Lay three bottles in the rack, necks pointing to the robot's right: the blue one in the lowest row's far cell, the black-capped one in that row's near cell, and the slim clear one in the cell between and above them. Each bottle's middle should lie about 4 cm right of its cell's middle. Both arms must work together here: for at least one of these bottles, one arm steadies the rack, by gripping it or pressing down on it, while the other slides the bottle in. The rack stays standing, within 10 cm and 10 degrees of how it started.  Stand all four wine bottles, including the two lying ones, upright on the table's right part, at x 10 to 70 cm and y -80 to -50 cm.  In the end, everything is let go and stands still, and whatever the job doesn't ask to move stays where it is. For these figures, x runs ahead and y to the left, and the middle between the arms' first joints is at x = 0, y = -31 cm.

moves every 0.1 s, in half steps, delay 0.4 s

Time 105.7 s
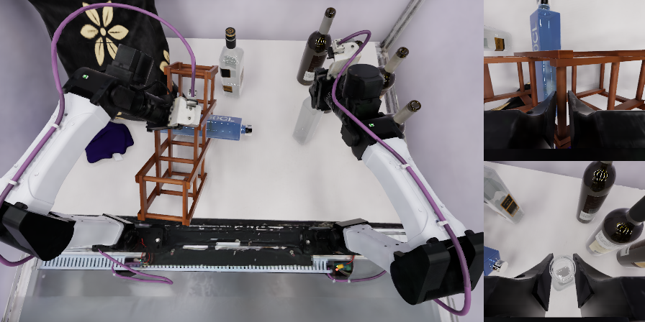C571 R551653355482545587598502519029 L464654334560579512487524404012

R500446516521500503490
R500452512516500502490
R501462508512500500490
R503470504508500501490
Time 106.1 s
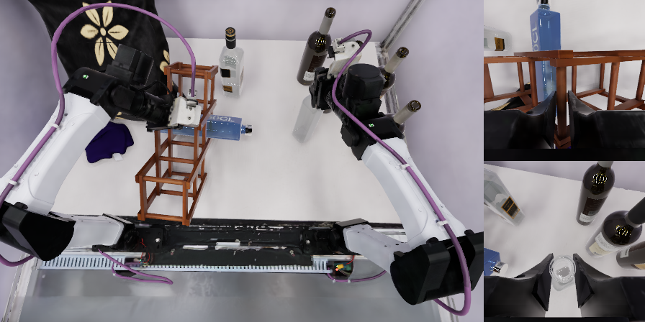C571 R551651356482543588598502519029 L464654334560579512487524404012

R502476502506500501490
R502482500
R502490498
hold
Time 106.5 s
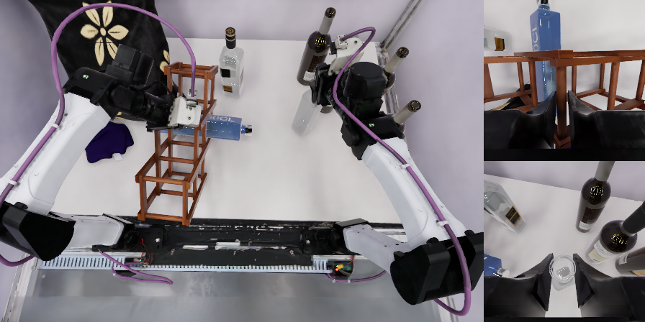C571 R551648358482538591598502519029 L464654334560579512487524404012

R500504498
R500506498
R498506498
R498506498
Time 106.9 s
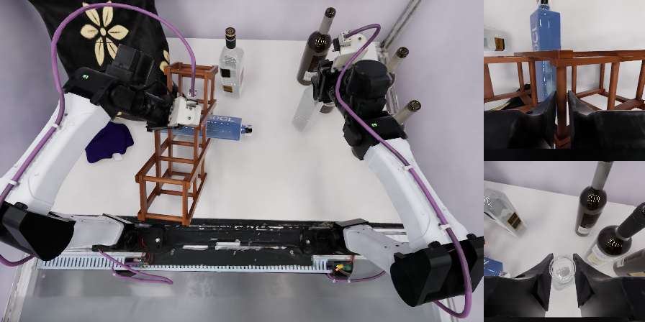C571 R551645358482535592598502519029 L464654334560579512487524404012

R500506498
R500506498
R500506498
R500506500
R500506500
R500506500
R498522500
R498538502494500503490
R499548504494500503490
R499558504494500501490
R500560502492500501490
R500556500492500499490
R500546502494500501527
R501538504496500501527
